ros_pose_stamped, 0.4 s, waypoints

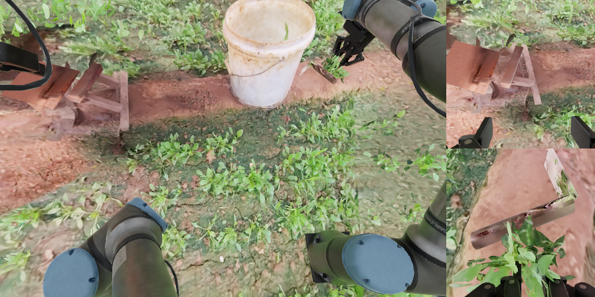R 688 -473 85, -15 34 -93, 92 39 -1, 24. L 372 381 424, 47 -2 -88, -2 -100 1, 88. Camera 63 18 752, 39 -4 -92, -5 -100 2
right_pose: {position: {x: 0.6880, y: -0.4728, z: 0.0853}, orientation: {x: -0.543, y: -0.818, z: -0.101, w: 0.158}}
right_gripper: {position: 0.0242}
left_pose: {position: {x: 0.3717, y: 0.3810, z: 0.4236}, orientation: {x: 0.971, y: -0.006, z: 0.240, w: 0.007}}
left_gripper: {position: 0.0876}

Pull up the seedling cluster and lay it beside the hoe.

right_pose: {position: {x: 0.6878, y: -0.4724, z: 0.0826}, orientation: {x: -0.543, y: -0.818, z: -0.103, w: 0.163}}
right_gripper: {position: 0.0447}
